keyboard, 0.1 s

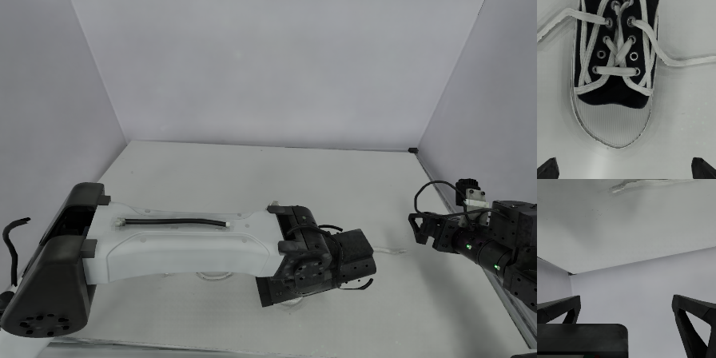R 371 459 389, -10 46 88, -98 -21 -1, 93. L 58 497 270, 4 91 42, 97 -14 21, 93. Camera 594, 1 66 75, 100 -1 0

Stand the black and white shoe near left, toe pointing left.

L> f10 s1 j1
